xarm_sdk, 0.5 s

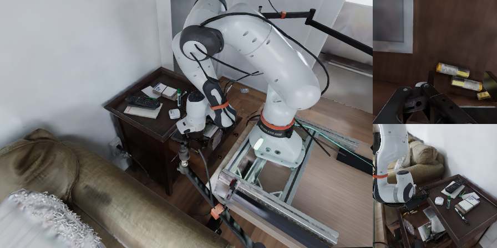R 300 92 177, -1 -1 -100, -98 -22 1, 67. Camera -69 681 1090, 40 -56 -73, -81 -59 0
arm.set_servo_cartesian([299.6, 92.0, 177.4, 179.4, -0.4, -77.4])
arm.set_gripper_position(641)

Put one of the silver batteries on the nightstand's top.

arm.set_servo_cartesian([301.8, 93.4, 152.6, 179.9, 0.1, -77.4])
arm.set_gripper_position(645)
